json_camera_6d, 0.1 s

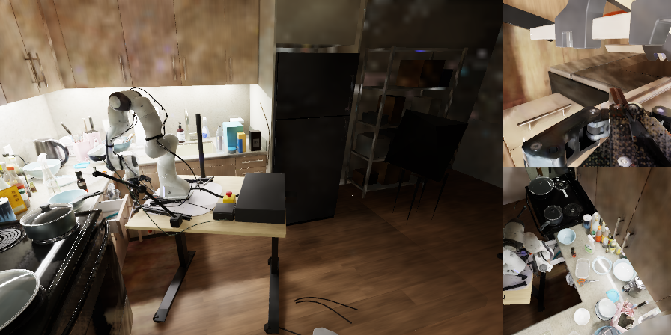R -766 240 1643, 20 96 -18, 13 -20 -97, 0. Camera 792, 0 -92 -39
{"arm": {"position": [-0.766, 0.240, 1.643], "rotation": [0.971, -0.174, 0.165, 0.129, -0.205, -0.970], "gripper": 0.000}}

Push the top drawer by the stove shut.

{"arm": {"position": [-0.791, 0.251, 1.647], "rotation": [0.983, -0.116, 0.142, 0.120, -0.177, -0.977], "gripper": 0.000}}
